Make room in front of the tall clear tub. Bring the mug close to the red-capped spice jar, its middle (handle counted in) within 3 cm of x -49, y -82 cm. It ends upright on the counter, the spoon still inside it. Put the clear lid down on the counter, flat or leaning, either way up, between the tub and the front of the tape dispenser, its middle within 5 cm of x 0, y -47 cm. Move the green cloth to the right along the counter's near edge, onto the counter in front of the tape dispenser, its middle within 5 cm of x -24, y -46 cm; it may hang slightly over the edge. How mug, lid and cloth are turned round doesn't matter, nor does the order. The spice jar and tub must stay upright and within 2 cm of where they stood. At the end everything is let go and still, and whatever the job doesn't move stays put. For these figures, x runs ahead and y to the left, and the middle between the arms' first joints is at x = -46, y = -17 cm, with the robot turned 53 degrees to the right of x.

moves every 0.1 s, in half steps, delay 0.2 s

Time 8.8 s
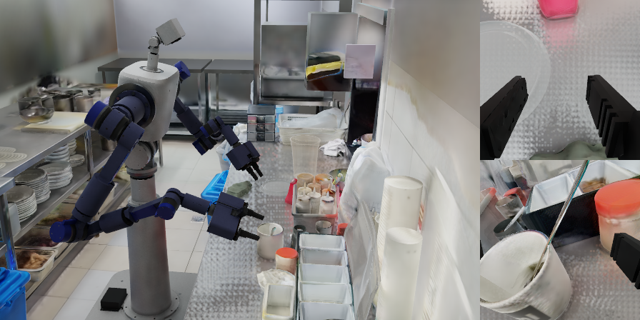C520 R515678588593534490479531407082e367688604 L521691722557574464447500415036e468678824

L472508501503496506500e505498493
L413522512508490519500e516494482
L376530526515486526500e524490477
L405520529514490519500e520490480
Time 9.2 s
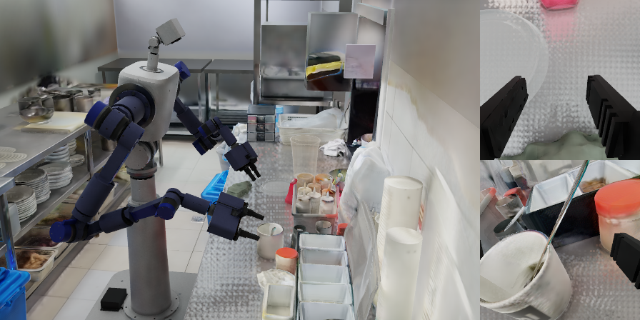C520 R515678588593534490479531407082e367688604 L515693723555577468450499414036e469678823

L461506514507498505500e509496493
L494500503
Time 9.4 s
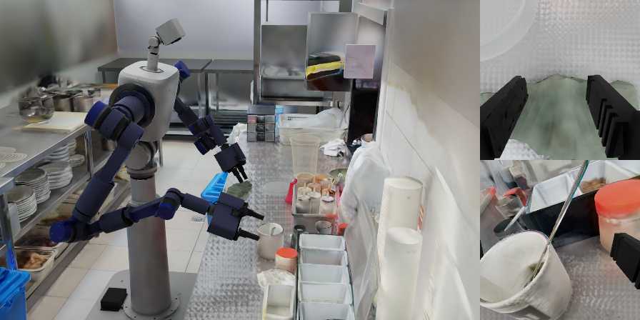C520 R515678588593534490479531407082e367688604 L500697726547585476454500411036e471677820

hold
hold
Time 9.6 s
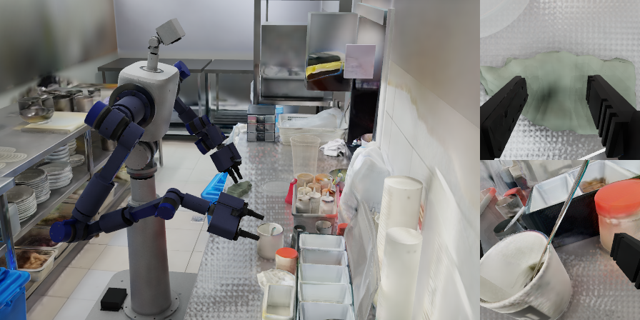C520 R515678588593534490479531407082e367688604 L499696727547585476455501411036e472677820

hold
hold
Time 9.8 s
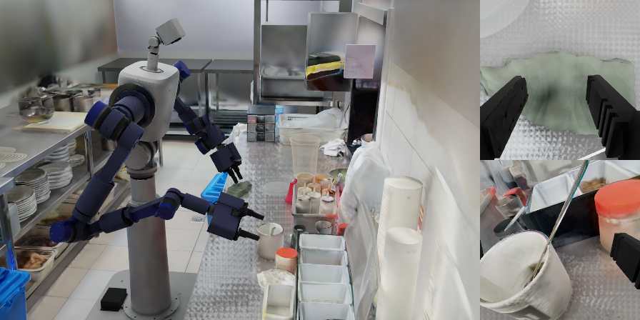C520 R515678588593534490479531407082e367688604 L499696727547585476455501411036e472677820

hold
hold
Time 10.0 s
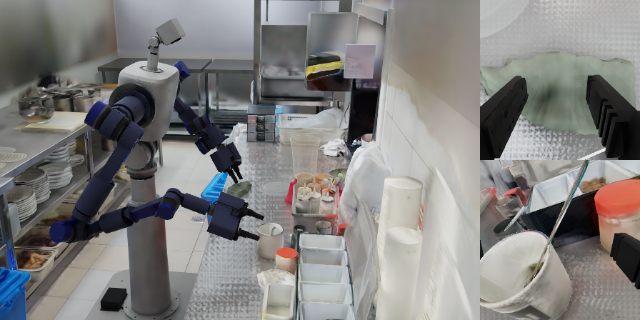C520 R515678588593534490479531407082e367688604 L499696727547585476455501411036e472677820

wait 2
L502508500
L502516500
L502518500
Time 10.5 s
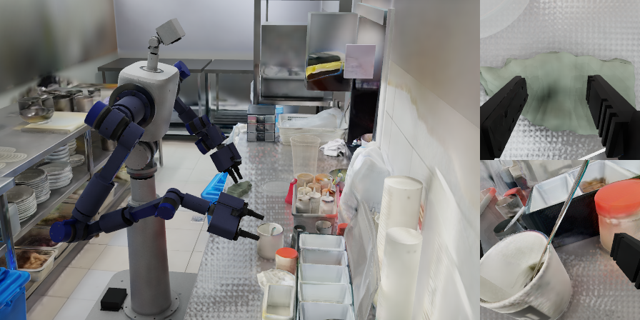C520 R515678588593534490479531407082e367688604 L499696727547585476455500411036e472677820

L502518500
L500518502
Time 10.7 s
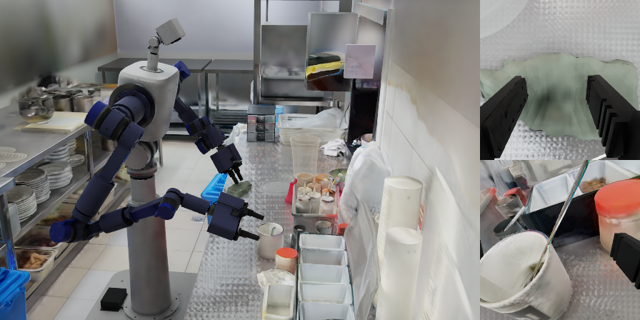C520 R515678588593534490479531407082e367688604 L500698726548585476454500411036e471677821

L500518502
L500518500
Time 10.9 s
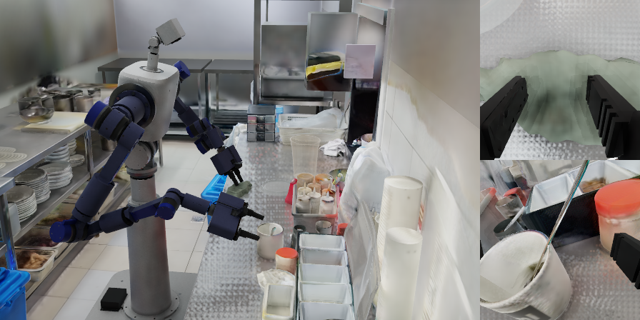C520 R515678588593534490479531407082e367688604 L500700726548584476454500411036e471677822

L500518500
L500518502
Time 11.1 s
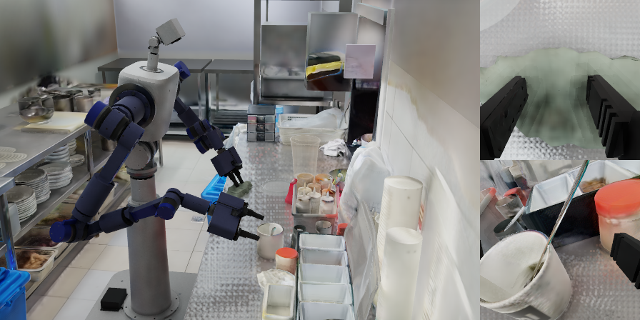C520 R515678588593534490479531407082e367688604 L500701726549584476454500411036e470677823

L500500500
L500500500
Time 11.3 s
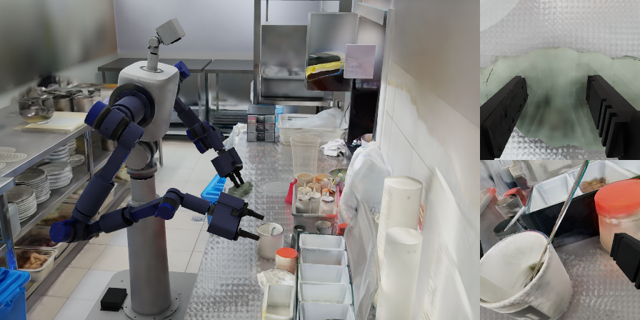C520 R515678588593534490479531407082e367688604 L501702726549583475454500411036e470677823

L500506500
L500500502
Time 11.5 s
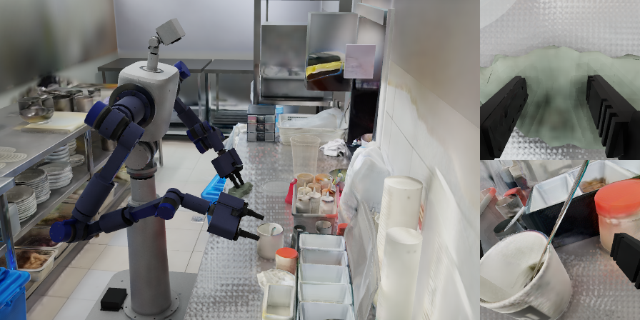C520 R515678588593534490479531407082e367688604 L501702726549584475454500411036e470677823

L498498502
hold
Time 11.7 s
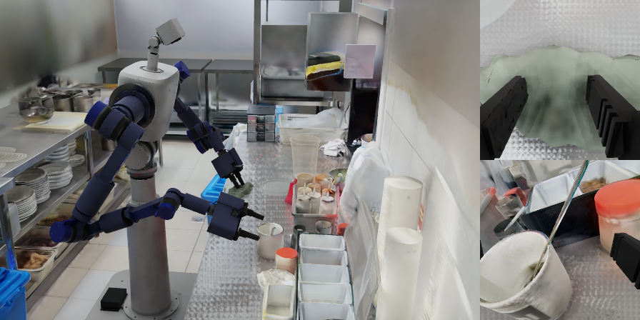C520 R515678588593534490479531407082e367688604 L501702726549584475454500411036e470677823

L498500502500500500464
L498500502500500500464
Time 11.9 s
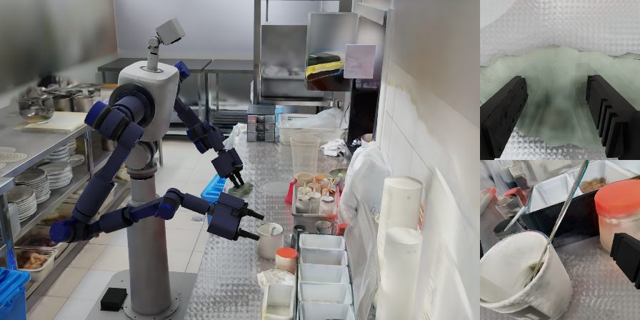C520 R515678588593534490479531407082e367688604 L501702726549584475454500411036e470677823

L500502500500500500478
L500502500500500500488
